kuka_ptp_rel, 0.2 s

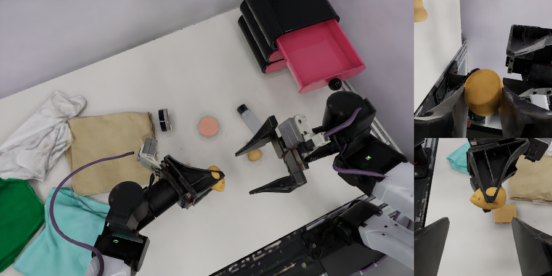R joints 6 57 31 5 -75 -19, 211 -119 210, 13 99 -9, 99 -13 -3, 77. L joints -40 93 40 38 36 -82, 236 -58 173, 22 -96 -20, 8 -18 98, 31. Camera 145 7 751, 29 -14 -95, -44 -90 0

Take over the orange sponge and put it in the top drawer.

R: GRIP(78.3)
L: PTP_REL {A1 0.07, A2 -0.04, A3 0.06, A4 0.13, A5 -0.01, A6 0.06}
L: GRIP(27.4)
